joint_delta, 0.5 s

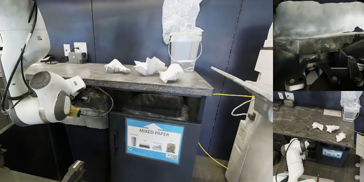R joints 28 67 -8 -110 10 234 15, 663 215 -139, 82 17 -54, -13 98 13, 56. Camera 35 -250 151, 93 21 -31, 23 -97 2

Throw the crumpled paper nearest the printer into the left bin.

R480365490295418509502499
